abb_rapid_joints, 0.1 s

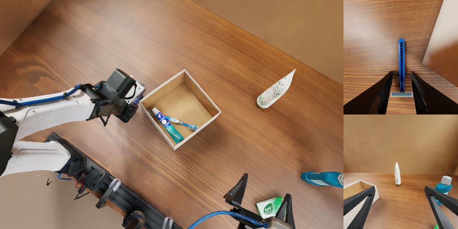R joints 5 1 2 0 -4 2, 241 -219 221, 99 14 2, 14 -99 -4, 100. L joints -5 83 29 -20 -1 0, 245 231 15, 28 -1 -96, -4 -100 0, 41. Camera 146 -22 758, 22 15 -96, 56 -83 0
T_ROB_R: MoveAbsJ [4.6,0.5,1.6,0.3,-4.2,2.3], vmax, fine, tool0;
T_ROB_R: g_MoveTo 99.8;
T_ROB_L: MoveAbsJ [-5.1,82.7,28.9,-20.0,-1.4,-0.5], vmax, fine, tool0;
T_ROB_L: g_MoveTo 41.0;

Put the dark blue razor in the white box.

T_ROB_L: g_MoveTo 36.1;
